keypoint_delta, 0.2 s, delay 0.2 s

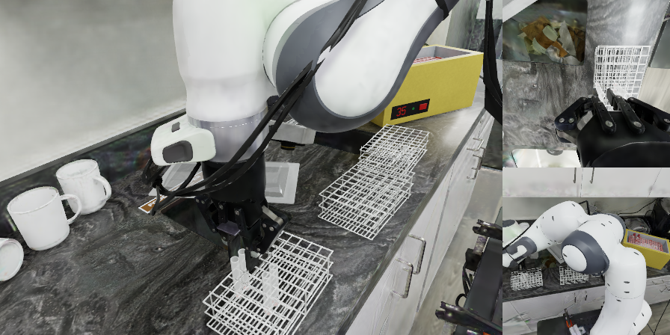R -33 341 356, 0 100 1, 81 0 -58, 27. Camera 414, -3 49 87, 100 7 0

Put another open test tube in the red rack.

R498503499503499498496500503
